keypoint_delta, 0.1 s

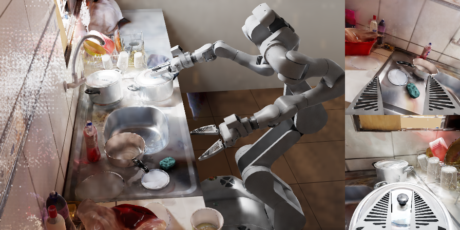R -107 1092 2031, -91 41 10, 11 1 99, 50. L 102 1064 1327, -92 38 -10, -24 -32 92, 119. Camera 1241, 0 56 83, 100 0 0

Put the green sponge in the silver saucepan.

R500502500500502494501501503
